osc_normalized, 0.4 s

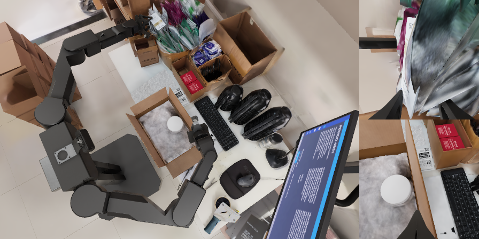R 535 -115 274, 11 70 -70, 99 -16 -1, 0. L 655 580 240, 95 14 -28, -27 -10 -96, 41. Camera 347 -304 1331, 13 23 -96, 87 -50 0

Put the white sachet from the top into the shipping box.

[-0.001, 0.000, -0.003, 0.000, 0.000, 0.000, 1.00, 0.003, 0.002, -0.006, 0.000, 0.000, 0.000, 0.18]
